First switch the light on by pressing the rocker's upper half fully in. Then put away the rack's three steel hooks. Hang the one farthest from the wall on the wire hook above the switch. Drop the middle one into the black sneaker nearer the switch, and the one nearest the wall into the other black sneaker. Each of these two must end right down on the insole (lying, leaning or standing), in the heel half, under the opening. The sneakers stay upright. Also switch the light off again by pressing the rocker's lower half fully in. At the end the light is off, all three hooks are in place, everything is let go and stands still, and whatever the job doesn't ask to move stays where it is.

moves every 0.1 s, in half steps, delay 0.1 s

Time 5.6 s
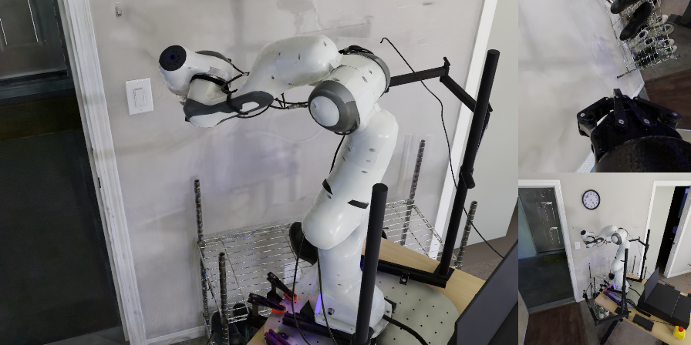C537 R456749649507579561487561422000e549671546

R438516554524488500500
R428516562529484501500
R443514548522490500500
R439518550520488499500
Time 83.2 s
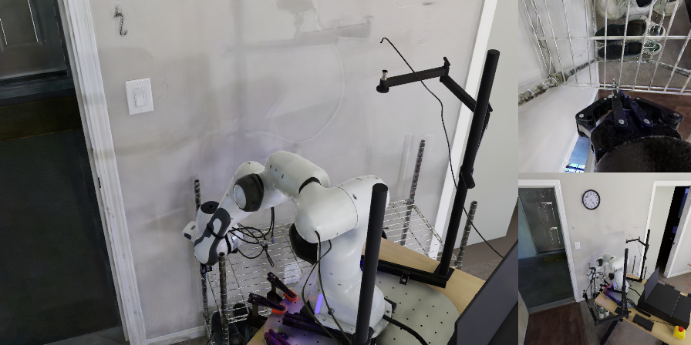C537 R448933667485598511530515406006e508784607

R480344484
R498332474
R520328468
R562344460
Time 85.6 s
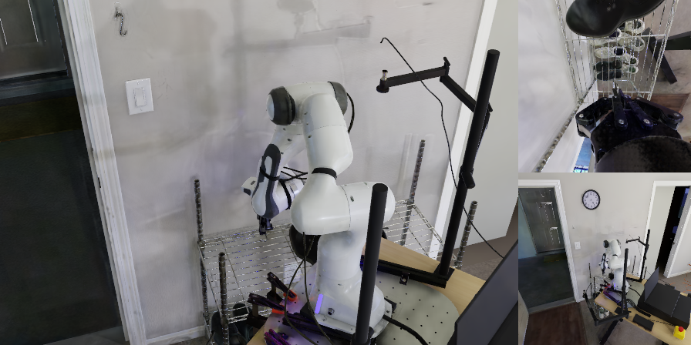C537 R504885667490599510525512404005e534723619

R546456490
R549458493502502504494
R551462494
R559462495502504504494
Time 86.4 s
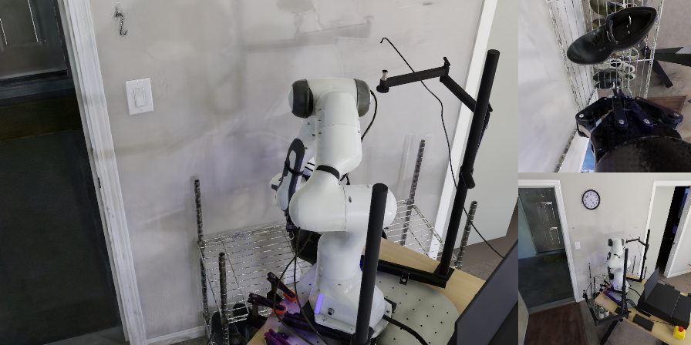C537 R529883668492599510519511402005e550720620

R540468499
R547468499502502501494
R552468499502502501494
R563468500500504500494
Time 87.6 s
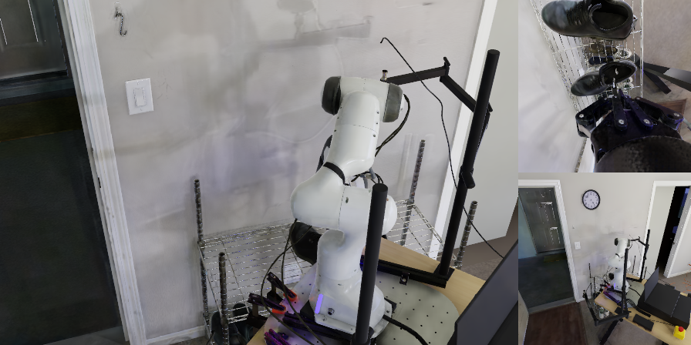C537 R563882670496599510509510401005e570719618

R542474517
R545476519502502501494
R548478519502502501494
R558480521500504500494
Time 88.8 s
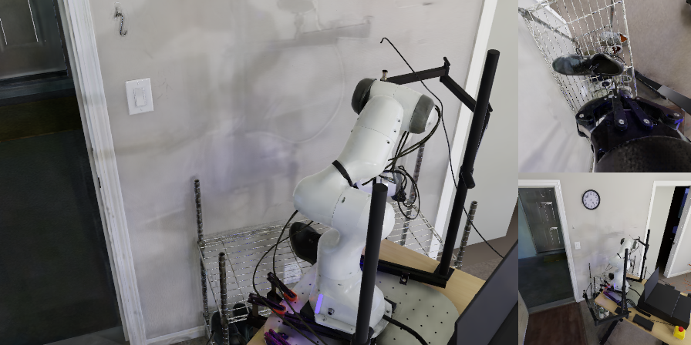C537 R597879673500600507500507400005e589720610

R512494525
R507492525
R500492524502500501494
R498492523
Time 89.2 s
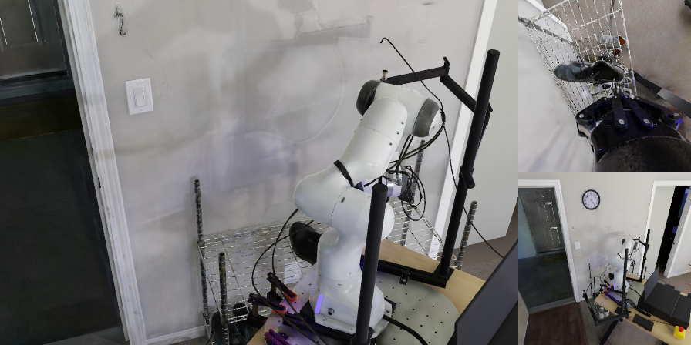C537 R603880673501600507499507400005e592721609

R494490523
R495490521
R495490521
R491492520
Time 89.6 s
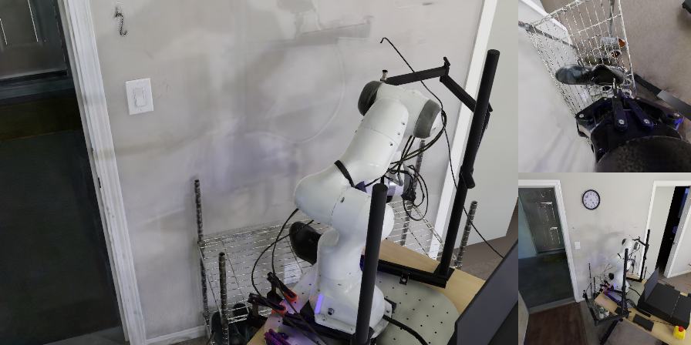C537 R606880674502600507498507400005e593722609

R486492520
R479492520
R476492520
R475490519
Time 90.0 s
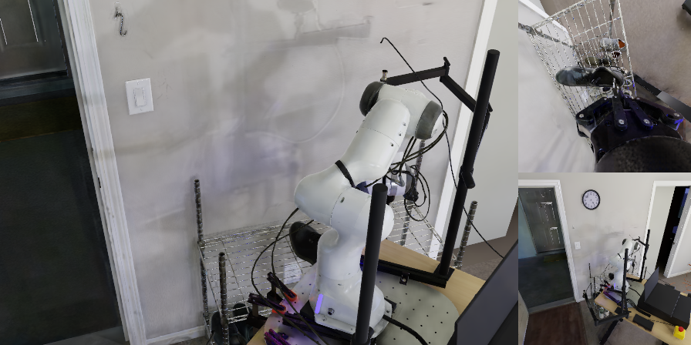C537 R607880674502600507498507400005e594722608

R476490520
R481490516
R489492509
R496496502
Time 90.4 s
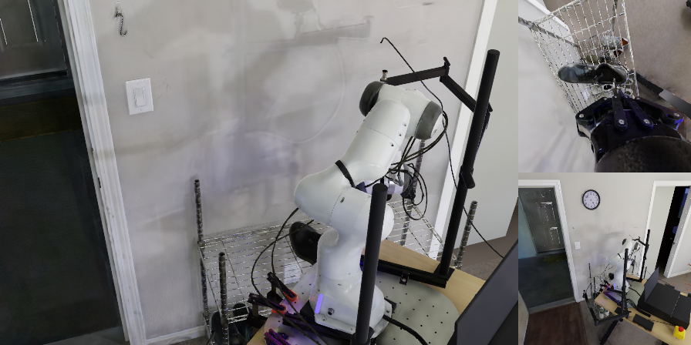C537 R604879677500600508499508400005e593722608

hold
R502498497
hold
hold
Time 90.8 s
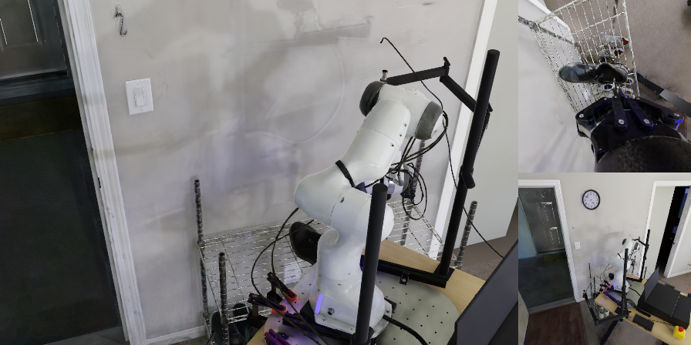C537 R605879677500600508499508400005e594723609

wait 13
R497524505
R495550514
R495572518
R498590523
R503598527
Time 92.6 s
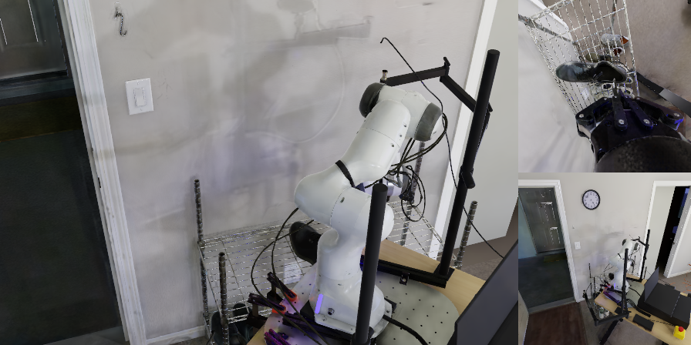C537 R603884676499600507499507400005e594726610

R509600528
R511594530
R514584529507500497494
R512574528507498497494
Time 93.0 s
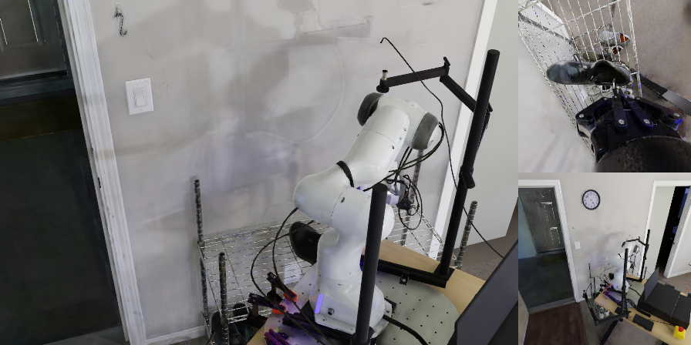C537 R602894677499600505499505400005e594735613

R511556527507498497494
R512548525507498497494
R510544524507500497494
R510542521505500496494
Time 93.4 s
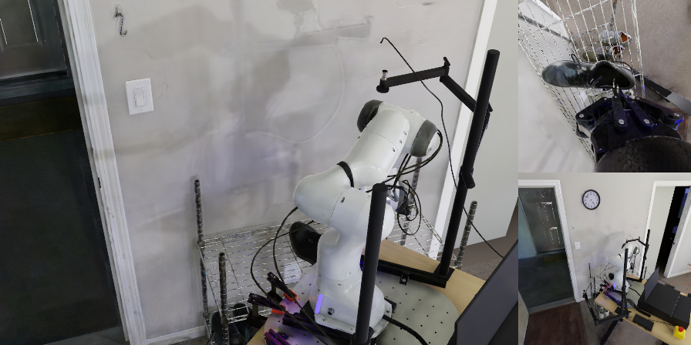C537 R603899678498600506500506400005e594741614

R508544520505500496494
R506544519505500496494
R507544517505500496494
R506542516505500496494
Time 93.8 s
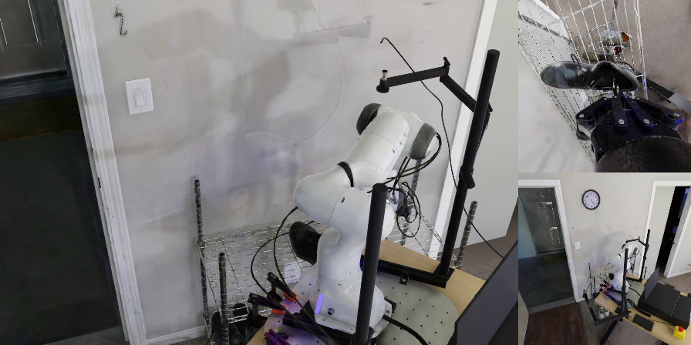C537 R603902678499600506500506400005e594743614

R507534515505500496494
R507530515507500497494
R509524516507500497494
R509522516507500497494
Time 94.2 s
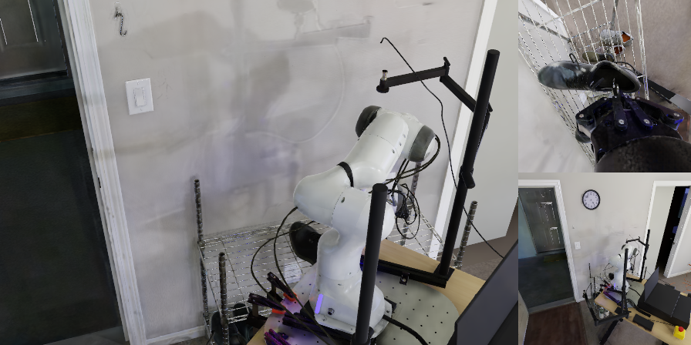C537 R603904679499600506500506400005e594745615

R508522513507500497494
R506522512505500496494
R506522509
R502516508
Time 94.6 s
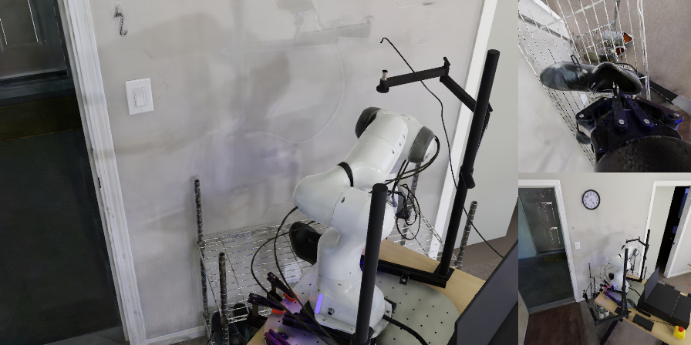C537 R604905679499600507500507400005e593746615

R500508507
R501502506
hold
R501496498
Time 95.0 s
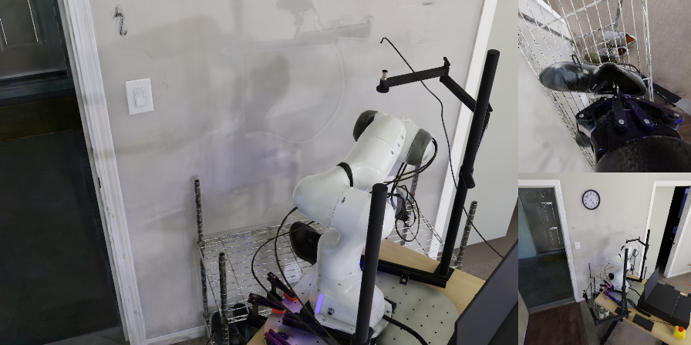C537 R604907681500600509501509400005e593749616

R501496496
R499496494
R498496496
R498496496
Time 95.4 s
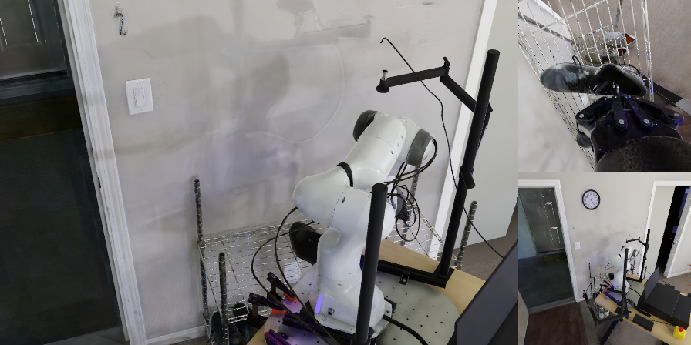C537 R604907681500600509500509400005e593749616

R498496496
R498496496
R498496496
R498496496
R498496496
R498496496
R498496496
R498496496
R499496497
R499496497
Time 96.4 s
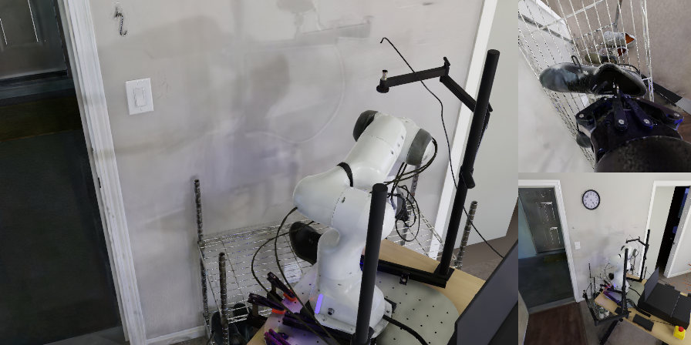C537 R604907681500600508500508400005e593749616

hold
hold
hold
hold
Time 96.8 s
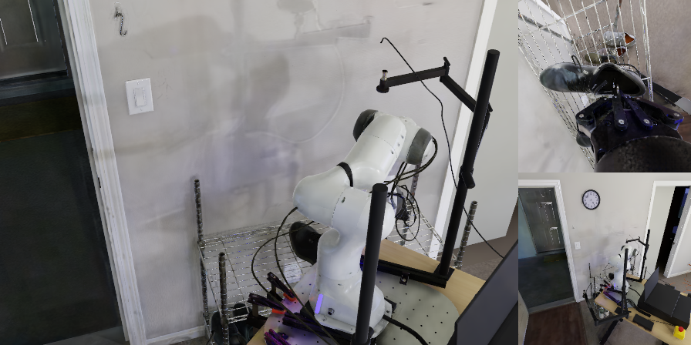C537 R604907680500600508500508400005e593748616

hold
hold
R500500500500500500518
R500500500500500500518
R500500500500500500517
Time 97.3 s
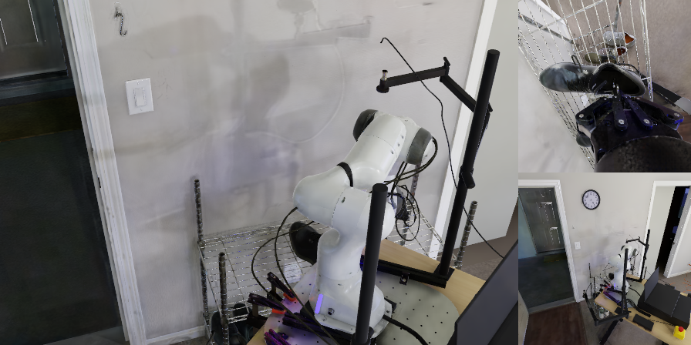C537 R604906680500600508500508400010e593748616

R502500501500500500509
R502500501
hold
hold
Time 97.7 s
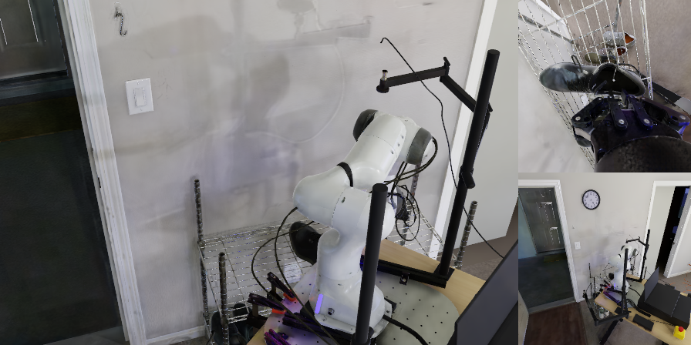C537 R604906680500600508500508400023e593748616

R500502500
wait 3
R501454496
R501406491
R500362486
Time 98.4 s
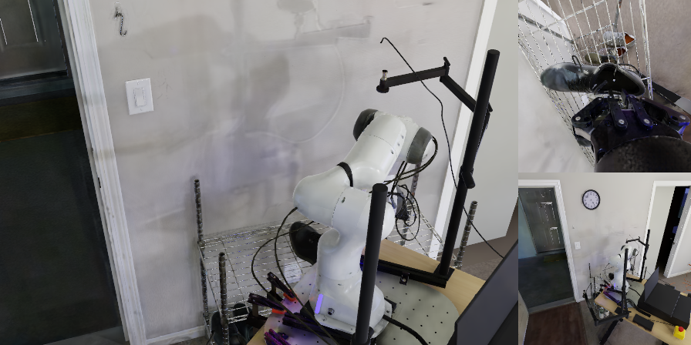C537 R604904681501600509500509400023e593744615

R499334480
R494370477
R491416474
R487462476
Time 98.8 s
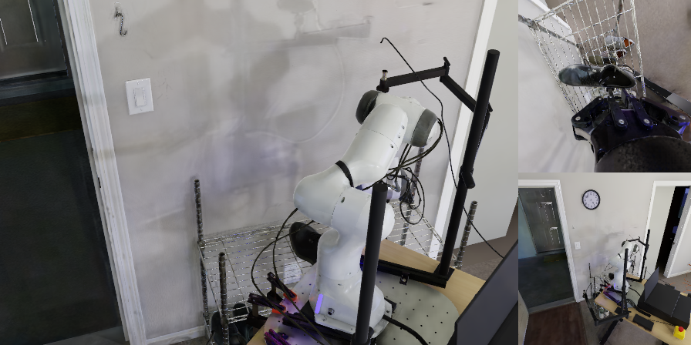C537 R605884681502600509500509400023e593730612

R486492481
R491502492
R499502504
R504500512
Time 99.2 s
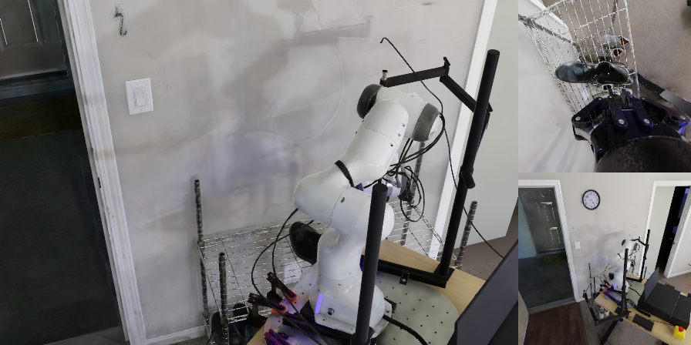C537 R603883677500600507499507400023e593725610

R505498513
R505500513
R505500513
R505500511
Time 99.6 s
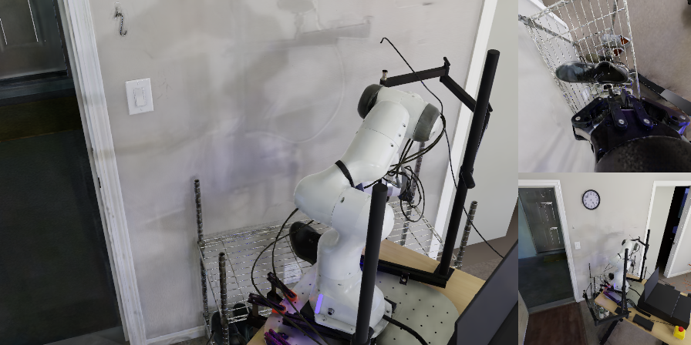C537 R603883677500600507499507400023e593725610

R504502508
R502504504
R501504503
R499506502
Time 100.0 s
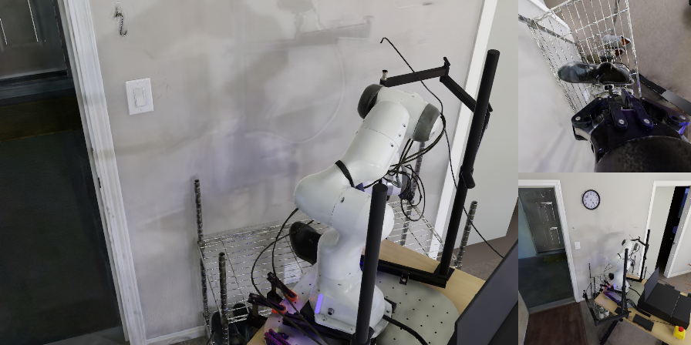C537 R604882678500600508499508400023e593725610

R499506502
R499506502
R499506502
R499506502
R499504502
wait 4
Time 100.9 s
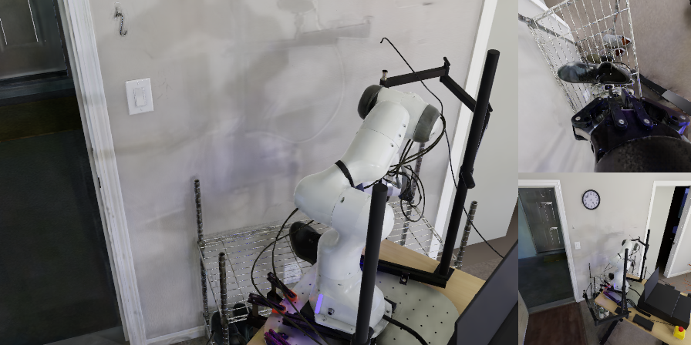C537 R604883679500600508500508400023e592725611

hold
R465466498501494496500
R430434493500490493500
R400402486500488490500
R385376473499490487500
R383360465499492484500
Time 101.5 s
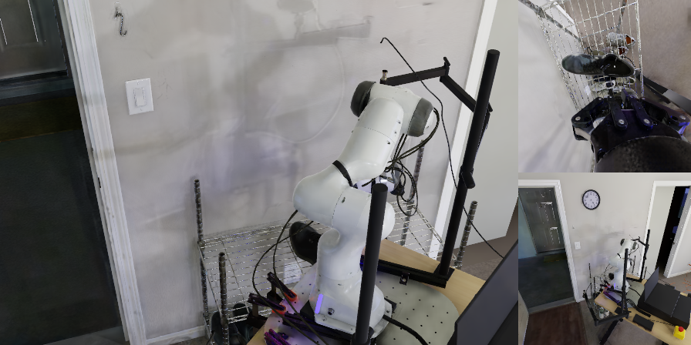C537 R594878681501599510507510401023e587721612

R424388459499496487500
R427388454499496487500
R425388453499496487500
R411378453499496487500
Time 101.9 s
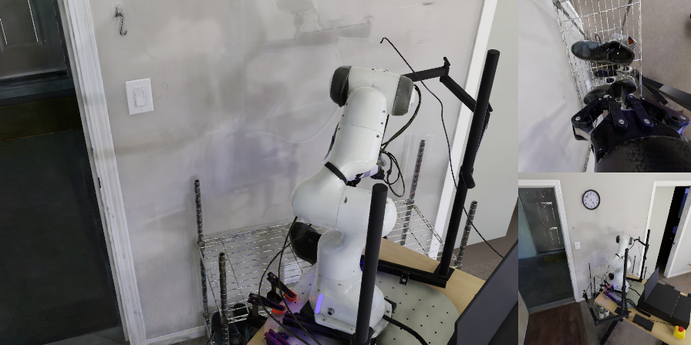C537 R578863681506599512514511402023e572707610

R397370455500494486500
R393364455499494484500
R394366453500494486500
R395368454502496487500
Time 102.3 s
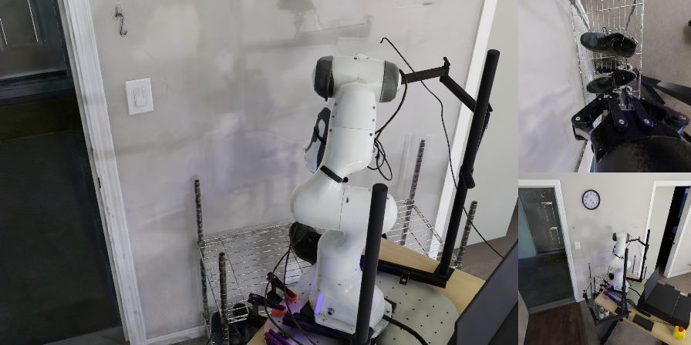C537 R561848680510598515522512403023e560696603

R394374456505496489500
R396380457507498490500
R394386460510498492500
R391392464512498494500
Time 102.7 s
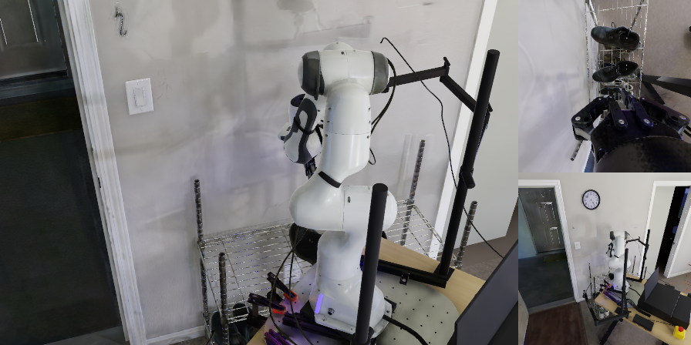C537 R539830679512597520529516406023e550685591

R391396468515498496476
R390400470518500498476
R405412473518502498478
R421426474517504500488
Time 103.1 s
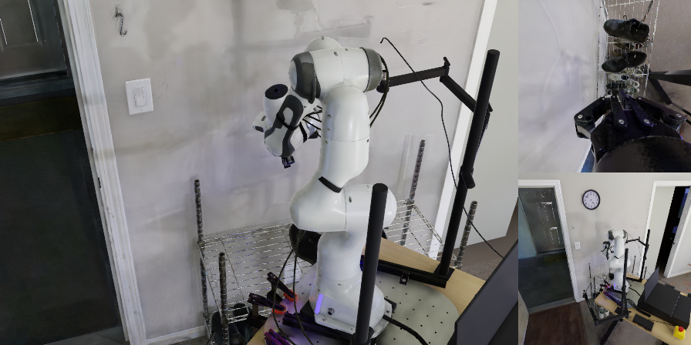C537 R518817679510595530533526409002e545680582

R433434478516504499500
R460452480511506498500
R458454483512506501500
R451452486513506502500
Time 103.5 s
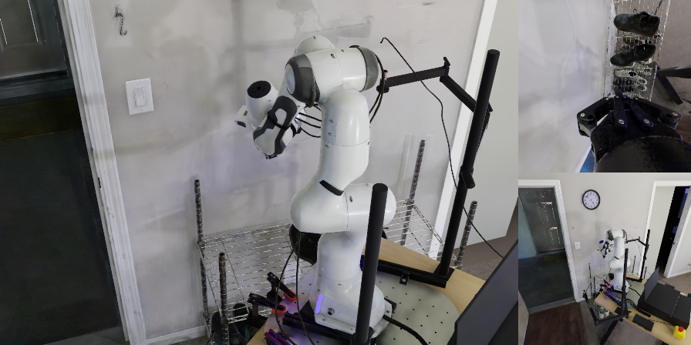C537 R508810678508593536534532412000e542678577

R439448489518504503500
R450454492515504503500
R443452497518504505500
R438452501519506508500
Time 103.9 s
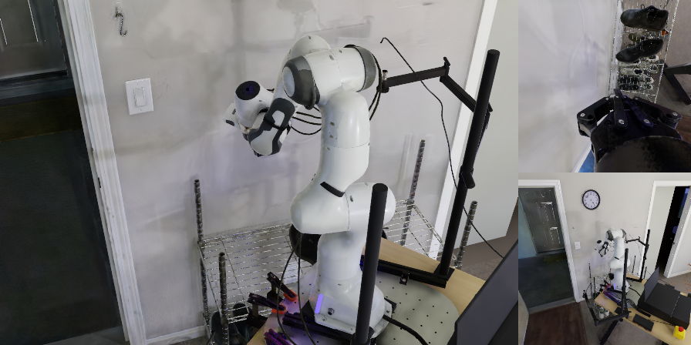C537 R498806677506590543535538414000e541677574

R427450503522504510500
R440456502519506508500
R437456503519504508500
R432454507519504511500
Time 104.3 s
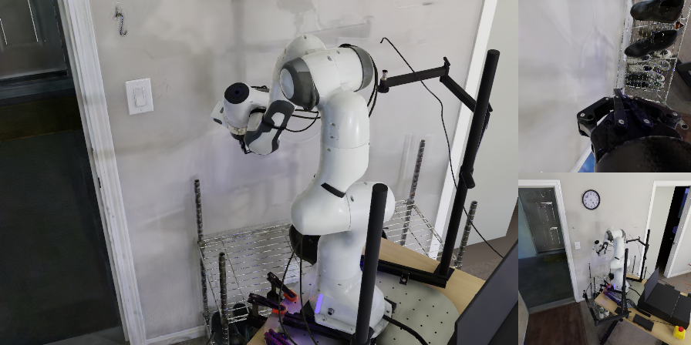C537 R486800678501586551534548419000e539677573

R424452508523504513500
R437460507519506511500
R434462508519506511500
R430462510519506511500
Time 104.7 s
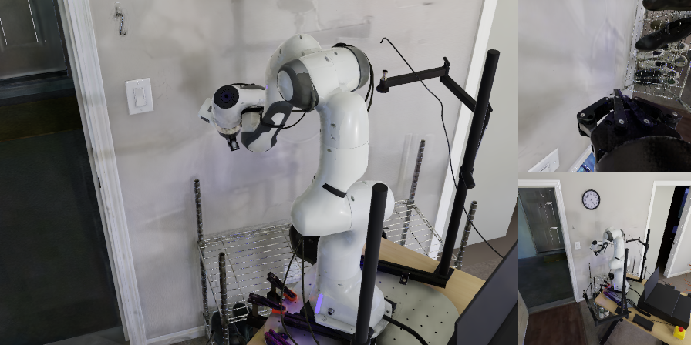C537 R475795678496580559532557425000e537677572

R420462513523504513500
R436470514519506508500
R434470515519506508500
R430468517520506509500
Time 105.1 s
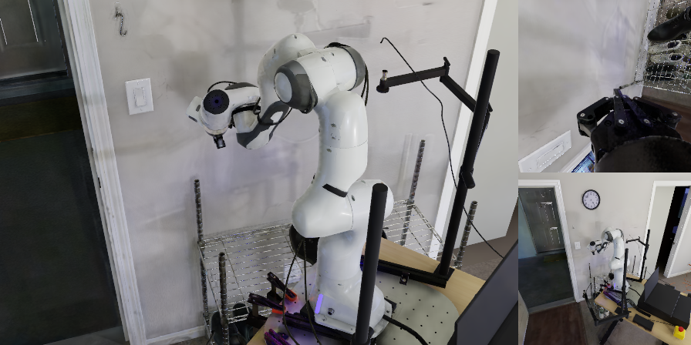C537 R465790679491575566530565430000e535677572

R419462519524506512500
R434468518519506511500
R431468518519506511500
R429466519521506512500
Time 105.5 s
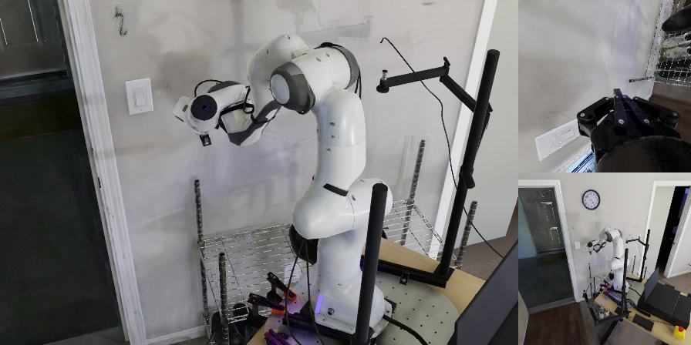C537 R453786680487568572528572437000e532678574

R419462519523506513500
R433470516519506511500
R428468516521506512500
R426466519523504513500
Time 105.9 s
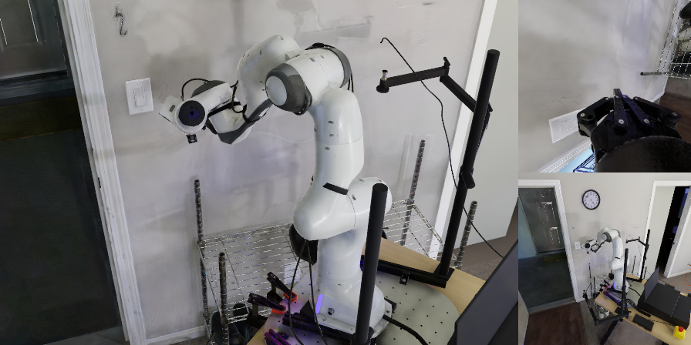C537 R441781681484559579524580445000e529680575

R416462520524504514500
R431470518518504513500
R427468518520504514500
R424466518521504515500
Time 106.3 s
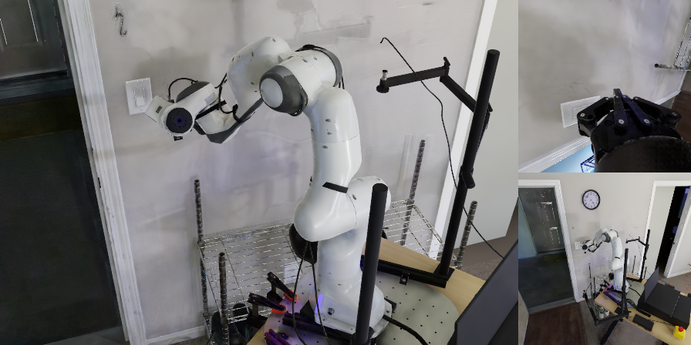C537 R431777682480551583521585452000e525682577

R419464519524504514500
R431470515518504513500
R436474514516504511500
R445476516514504512500
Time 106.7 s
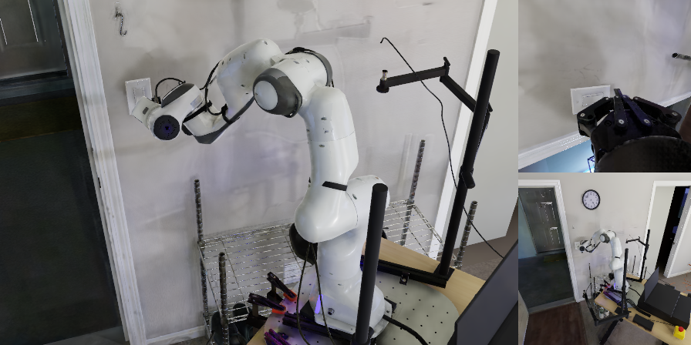C537 R419772683477542588518590461000e521685579

R453476516514504512500
R458480515512504511500
R466482513510504510500
R473486511509504508500
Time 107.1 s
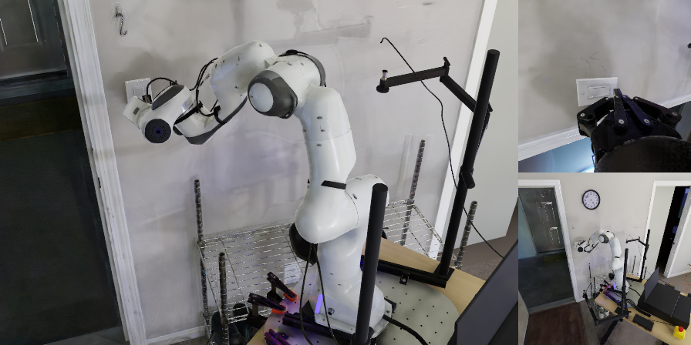C537 R412769684475536590515593467000e517687581

R479486510509506508500
R482486509510506507500
R480486508510504507500
R481488506507504507500
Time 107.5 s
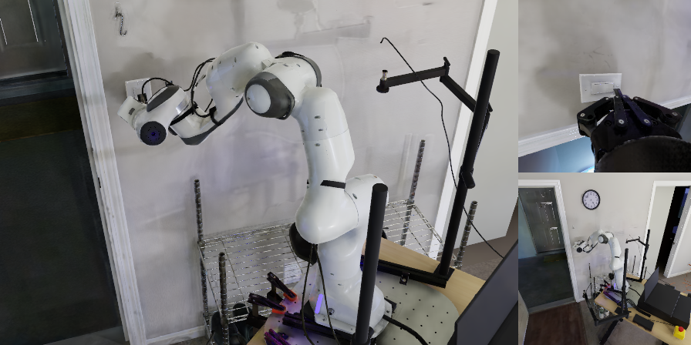C537 R409768685475533591513594469000e516689582

R485490507505504506500
R493492507505504506500
R498492506504504505500
R501494506504506505500
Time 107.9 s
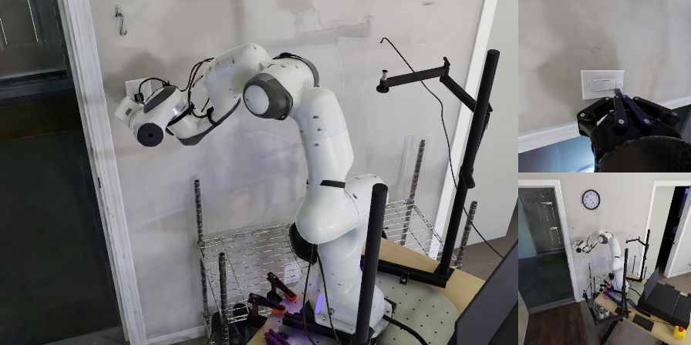C537 R406767685474531591513595471000e515690582

R501494506504506505500
R502494504504506505500
R501496503502504504500
hold
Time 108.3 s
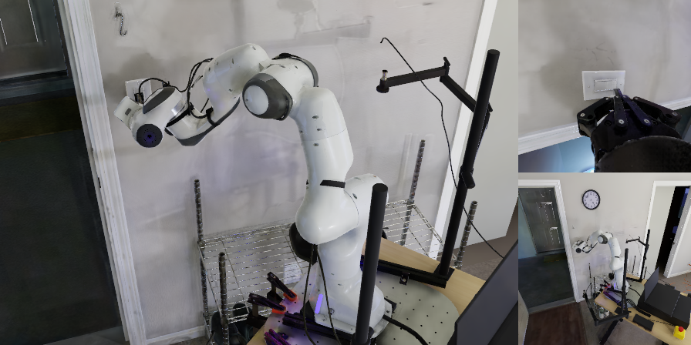C537 R406767685475530592511595472000e514690582

hold
hold
hold
hold
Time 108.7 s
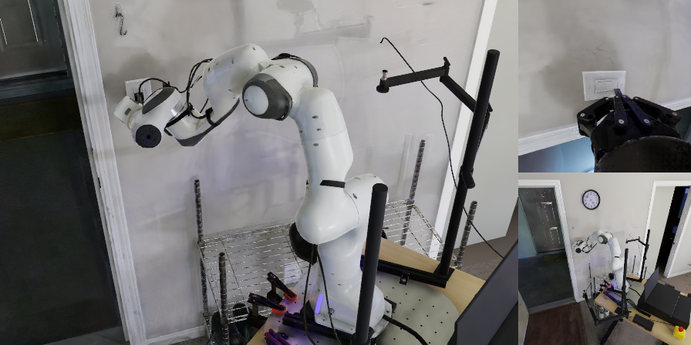C537 R406767686476529592510596472000e514690582

R499504504
R500508510
R499508512
R501510516
R502512518
R504510519
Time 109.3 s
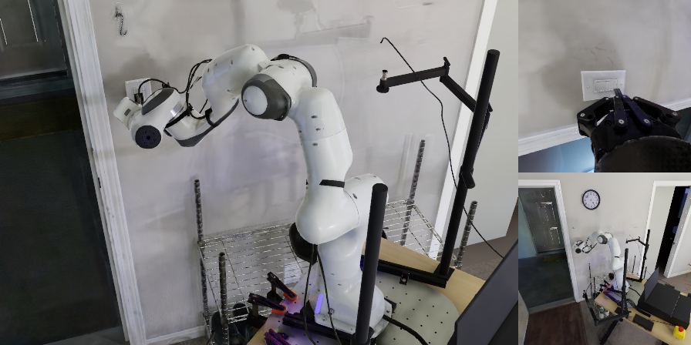C537 R406768686476529592510596472000e514691583

R504512522
R504512522
R504510519
R502510521
